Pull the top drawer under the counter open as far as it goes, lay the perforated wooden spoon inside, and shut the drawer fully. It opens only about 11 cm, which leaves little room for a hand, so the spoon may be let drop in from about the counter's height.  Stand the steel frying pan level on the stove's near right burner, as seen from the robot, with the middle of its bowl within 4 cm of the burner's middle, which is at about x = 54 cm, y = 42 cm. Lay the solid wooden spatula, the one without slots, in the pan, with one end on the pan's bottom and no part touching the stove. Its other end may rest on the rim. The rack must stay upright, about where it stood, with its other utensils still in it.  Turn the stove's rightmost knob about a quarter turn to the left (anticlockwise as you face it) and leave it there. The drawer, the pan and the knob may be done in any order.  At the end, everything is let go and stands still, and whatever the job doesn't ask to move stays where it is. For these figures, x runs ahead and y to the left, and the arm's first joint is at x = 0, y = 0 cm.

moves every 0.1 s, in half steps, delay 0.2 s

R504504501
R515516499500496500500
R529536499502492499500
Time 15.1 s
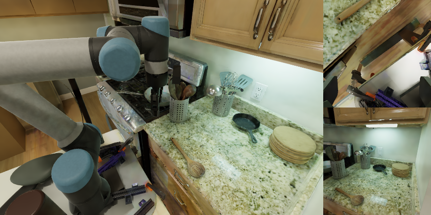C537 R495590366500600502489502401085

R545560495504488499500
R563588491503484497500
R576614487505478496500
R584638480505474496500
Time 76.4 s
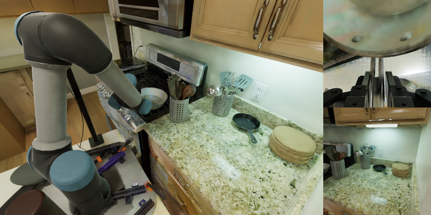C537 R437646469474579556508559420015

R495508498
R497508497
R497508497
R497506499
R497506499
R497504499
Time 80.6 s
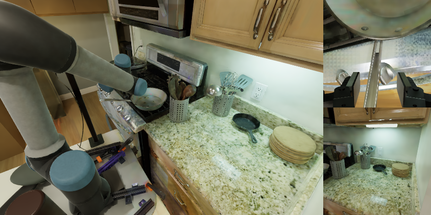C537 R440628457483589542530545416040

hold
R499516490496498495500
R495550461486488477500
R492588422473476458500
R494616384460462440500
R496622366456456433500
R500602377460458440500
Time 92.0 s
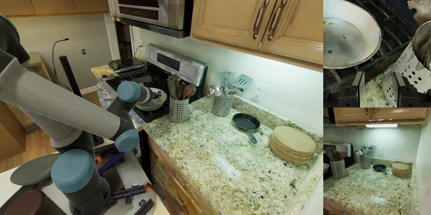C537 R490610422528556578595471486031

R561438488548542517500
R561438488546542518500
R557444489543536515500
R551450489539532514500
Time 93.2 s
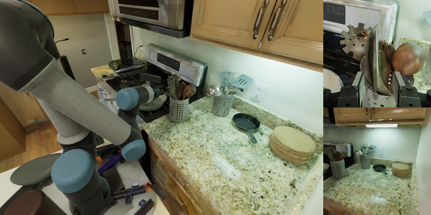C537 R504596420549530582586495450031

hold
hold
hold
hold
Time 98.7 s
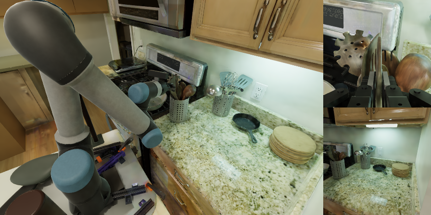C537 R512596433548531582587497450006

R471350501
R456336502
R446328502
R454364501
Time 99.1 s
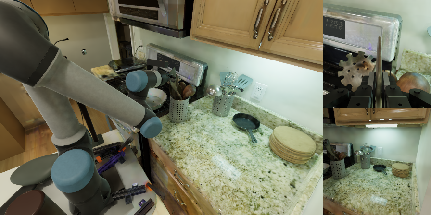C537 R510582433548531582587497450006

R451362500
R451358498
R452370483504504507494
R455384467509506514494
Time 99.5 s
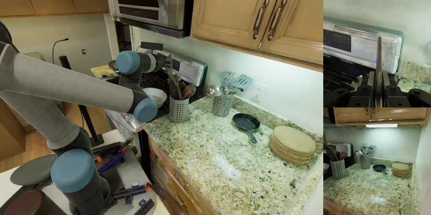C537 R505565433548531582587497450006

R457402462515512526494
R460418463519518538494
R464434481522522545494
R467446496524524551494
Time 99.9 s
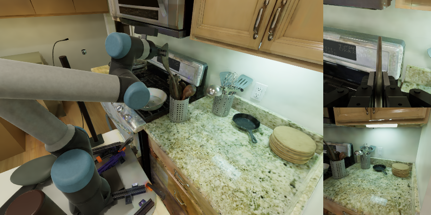C537 R499552430548531582585503448006

R470454510526526552494
R471460520526526552494
R473464526526526552494
R474464528526526552494
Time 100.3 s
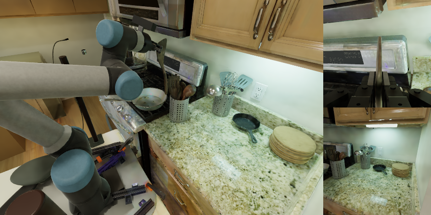C537 R496546429550534580577525441006

R474466530526524552494
R474468530527524554494
R476472527523522549494
R479474524521520543494
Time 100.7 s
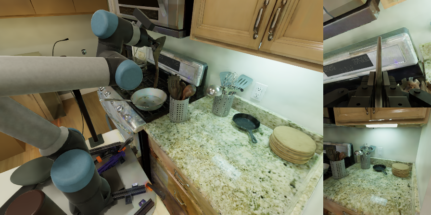C537 R493543432550537578562548438006

R485480518515514531494
R489484512509510520494
R494488506506506511494
R495490504504502505494
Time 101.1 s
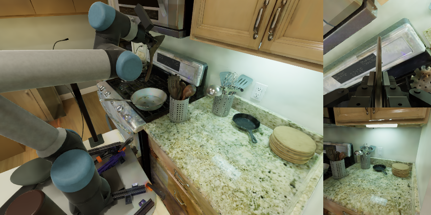C537 R490541435550539577546563438006

R497492503
R499492503
R499492503
R498494501
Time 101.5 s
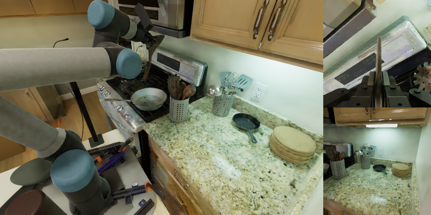C537 R490540436550540577543566438006

R500496500
hold
hold
hold
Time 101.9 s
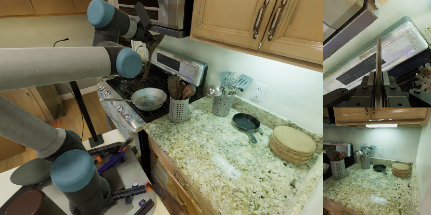C537 R490539436549539578543566439006

hold
R503504501
R507512508502504506494
R513524519506506511494
R521542535509508520494
R526560550515512531494
R531582566520514540494
R533602578524518547494
R534622586527520554494
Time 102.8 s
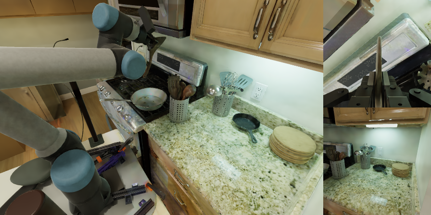C537 R492543440549540577537571440006

R530642593529524560494
R525660597531526566494
R519676599533528571494
R511690600533530573494
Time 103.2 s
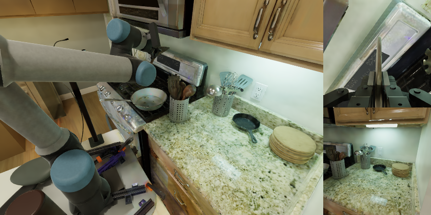C537 R496556449547541578516583447006

R501702595532532576494
R492710589533532578494
R481716580533532578494
R471716571531534578494
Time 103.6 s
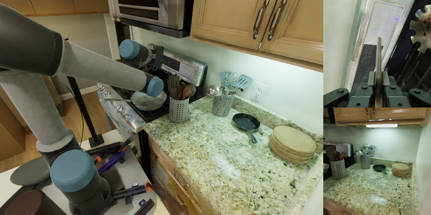C537 R498577462543544579484590459006

R464714561530534576494
R455708549527532573494
R450698540526532569494
R448686528524530564494
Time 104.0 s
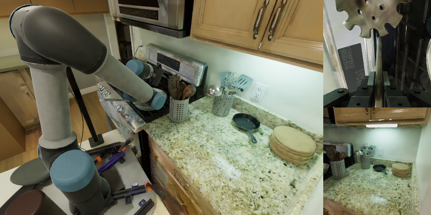C537 R496602471540546579451584475006

R448670520520528559494
R450650513517524551494
R454628507515520544494
R461604503510516537494
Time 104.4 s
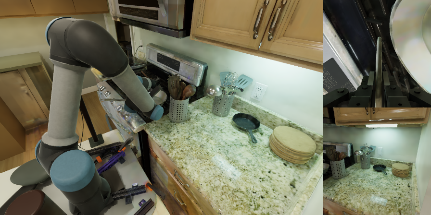C537 R491624475537548579428569491006

R468578500507512527494
R478552499504508518494
R484532497501504510494
R490520497
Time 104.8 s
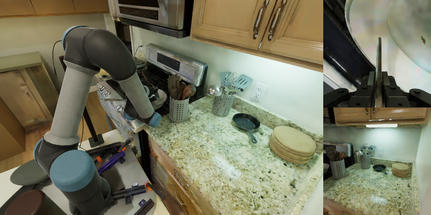C537 R487636476535550579418557500006

R492512496
R495510498
R495508498
R495506498
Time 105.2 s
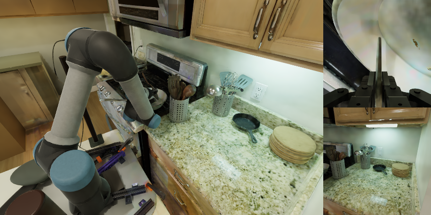C537 R486639476534550579417555501006

R495504498
hold
hold
hold
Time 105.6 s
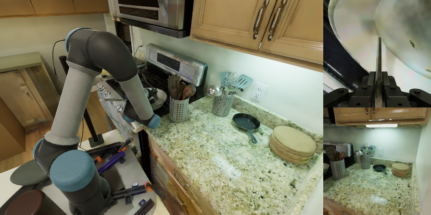C537 R485640476534551579416555501006

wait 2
R503504501
R503510501
R503514501
R503518501
R503518501
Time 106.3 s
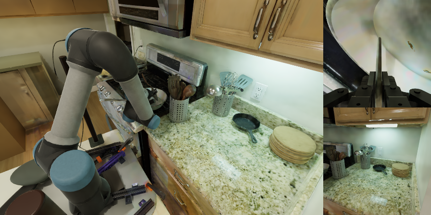C537 R485640476534551579416554501006

R503516501
R503514503
R503512503
R503510503
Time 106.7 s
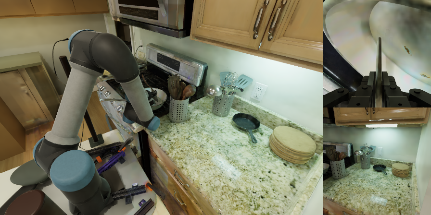C537 R485643475534551579416554501006

R503508503
R503508503
R503506503
R503506501
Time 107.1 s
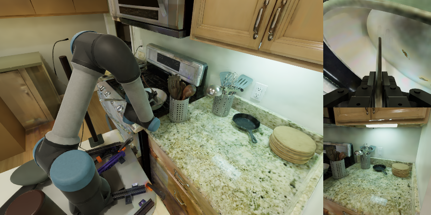C537 R485644476534551579416554501006

R503506501
R503506501
R503506503
R503506503
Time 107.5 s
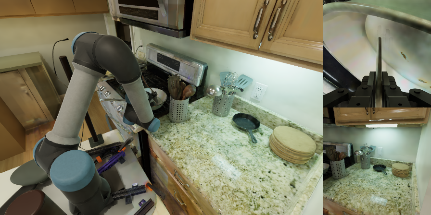C537 R485645476534551579416554501006

R503506503
R503506503
R503506501
R503506501
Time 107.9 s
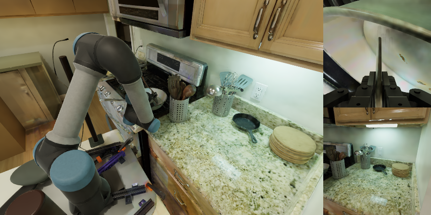C537 R485646476534551579416554501006

R503504501
R503502503
hold
hold
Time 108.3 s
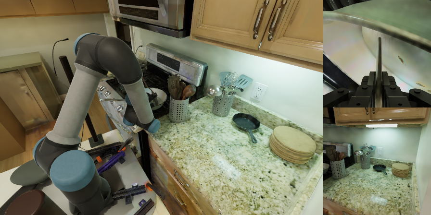C537 R485647475534551579416554501006

hold
hold
hold
hold
R502500499502500499516
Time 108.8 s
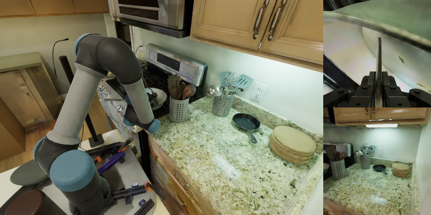C537 R485647476534551579416555501006

R502500499502502499516
R497492491500502500516
R494484481500502500516
R485464463500500500508
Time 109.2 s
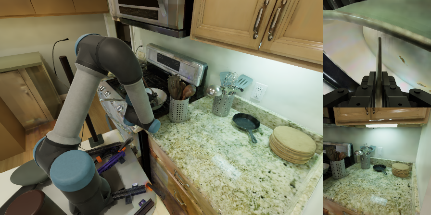C537 R485647476534550579416555501010

R477444446
R471408434500500500521
R468378424500500500521
R465356423500500500540
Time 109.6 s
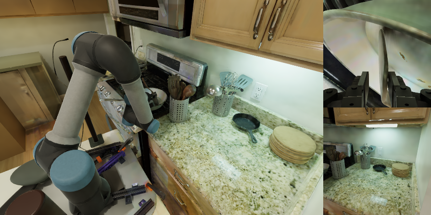C537 R483642472535550579416555502022

R465344423500500500540
R474378441500500500540
R481416458500500500540
R489452474498500501531
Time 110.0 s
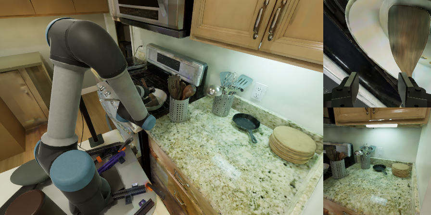C537 R480628464535550579417555502048

R493476486498500501523
R497488491498500501514
R498494494
R499498496
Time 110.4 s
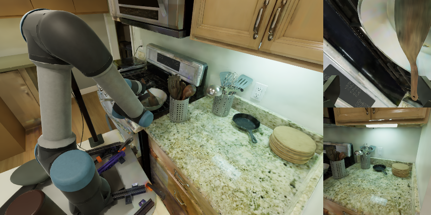C537 R479620461535550579417555502082

hold
hold
hold
hold
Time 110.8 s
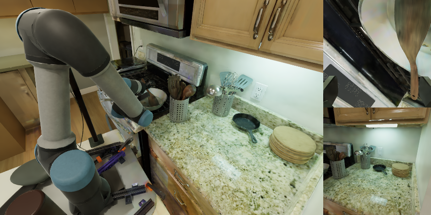C537 R478619460535550579416555502085

hold
hold
hold
hold
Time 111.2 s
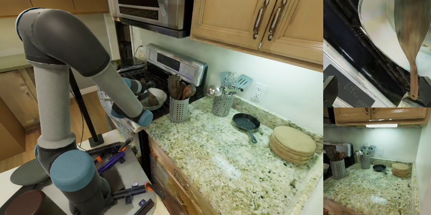C537 R478619460535550579416555501085

hold
hold
hold
hold
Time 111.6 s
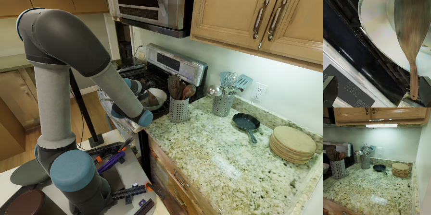C537 R478619460535550579416555502085

hold
hold
hold
hold
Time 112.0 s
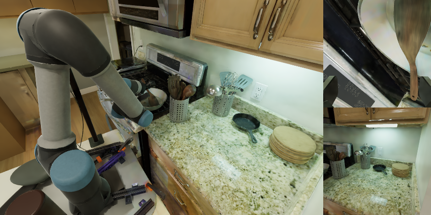C537 R478620460535551579416555501085

done
